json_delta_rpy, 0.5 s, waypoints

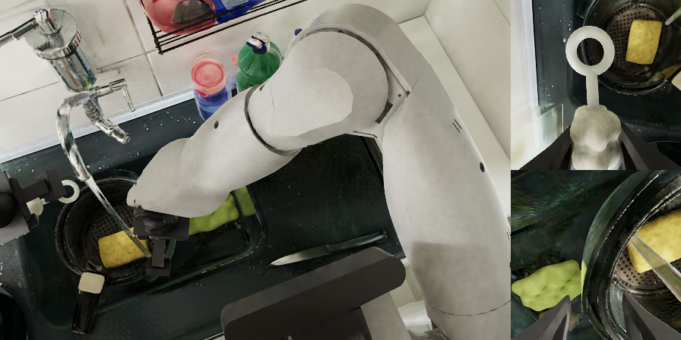R 398 157 127, 2 9 -100, 38 92 9, 47. L 471 350 306, 24 -13 -96, -97 -8 -23, 38. Camera 135 63 1125, 30 -12 -95, -36 -93 0

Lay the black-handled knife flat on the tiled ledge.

{"right": {"position": {"x": -46.3, "y": -87.4, "z": 71.7}, "rotation": {"roll": -1.3, "pitch": 0.6, "yaw": -21.5}, "grip": 0.54}, "left": {"position": {"x": -4.5, "y": -42.4, "z": -86.0}, "rotation": {"roll": 0.4, "pitch": -0.4, "yaw": 0.1}, "grip": 0.35}}
